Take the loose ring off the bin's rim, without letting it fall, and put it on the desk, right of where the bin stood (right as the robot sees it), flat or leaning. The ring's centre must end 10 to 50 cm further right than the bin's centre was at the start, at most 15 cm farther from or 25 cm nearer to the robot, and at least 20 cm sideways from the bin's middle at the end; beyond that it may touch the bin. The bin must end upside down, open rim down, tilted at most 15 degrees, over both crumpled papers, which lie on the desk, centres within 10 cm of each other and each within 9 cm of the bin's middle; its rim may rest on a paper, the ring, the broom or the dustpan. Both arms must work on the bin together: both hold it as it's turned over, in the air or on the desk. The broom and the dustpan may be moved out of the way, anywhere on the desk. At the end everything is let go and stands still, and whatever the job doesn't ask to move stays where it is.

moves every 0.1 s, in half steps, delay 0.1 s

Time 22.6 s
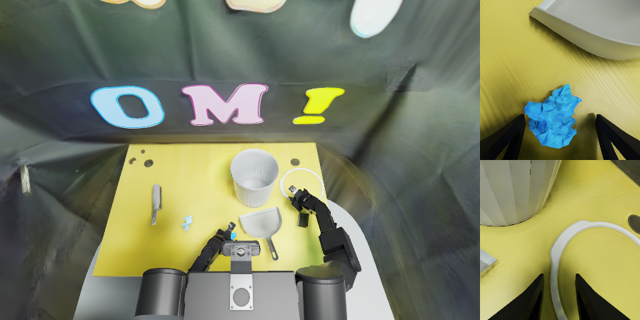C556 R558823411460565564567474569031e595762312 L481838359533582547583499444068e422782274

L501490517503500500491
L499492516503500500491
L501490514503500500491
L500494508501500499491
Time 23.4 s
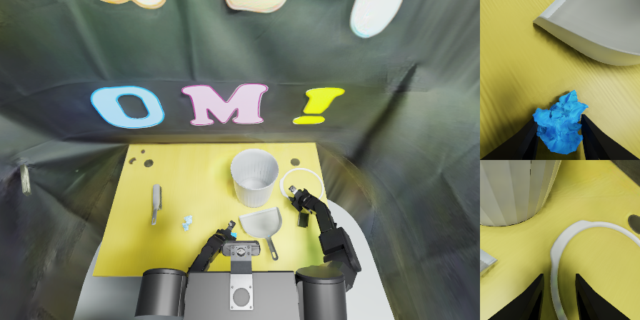C556 R558823411460565564567474569031e595762312 L481838361533582548583500444038e422782275

L500500500500500500491
L501500499500500500495
L500500500500500500495
L499488499500500500495
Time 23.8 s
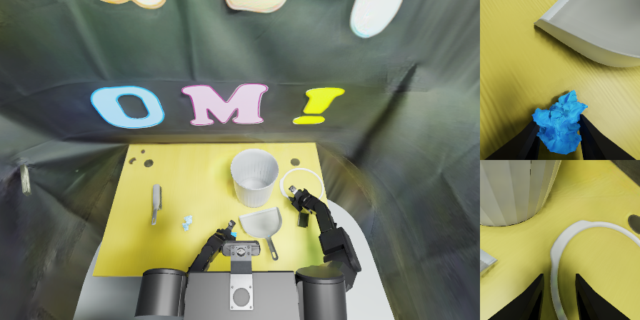C556 R558823411460565564567474569031e595762312 L481837361533582548583500444036e422782276

L496476502500500500505
L490450507
L485428511
L481434512
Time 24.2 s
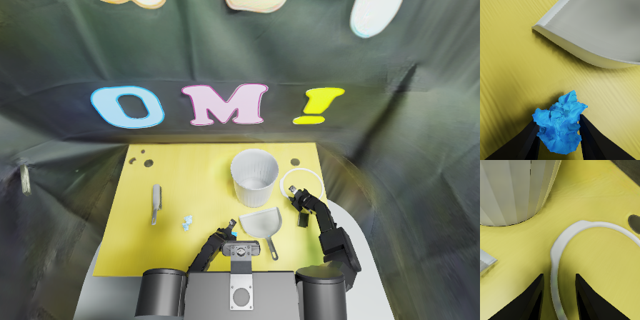C556 R558823411460565564567474569031e595762312 L482833361533583545582498443036e422782276

L478450512
L482476505
L486486503
L486494503
